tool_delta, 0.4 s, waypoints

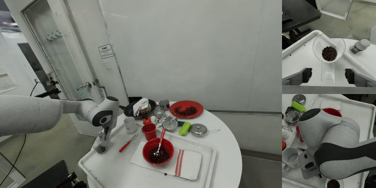R -330 478 542, -42 91 -5, -10 1 100, 69. Camera 568, -9 38 92, 97 22 0

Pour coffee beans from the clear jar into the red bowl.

R496501503500498500471
